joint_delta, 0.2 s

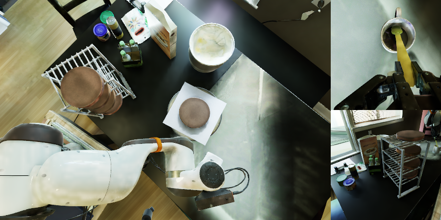R joints -35 37 -27 -101 -4 138 -101, 306 -617 188, -22 -24 -94, -74 67 1, 21. Camera 430 -375 968, 7 9 -99, 54 -84 -4

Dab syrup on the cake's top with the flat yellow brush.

R485500514496514506482480
